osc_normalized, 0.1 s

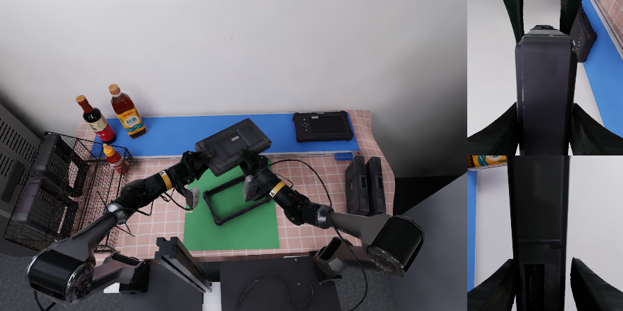R 274 -52 258, 78 62 3, 6 -12 99, 41. L 272 46 267, 54 -83 -15, -6 13 -99, 35. Camera -140 -20 965, 51 -1 -86, -5 -100 -2

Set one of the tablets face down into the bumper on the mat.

[0.001, -0.001, 0.004, 0.007, 0.003, -0.002, -0.60, 0.000, 0.000, 0.000, 0.000, 0.000, 0.000, 1.00]
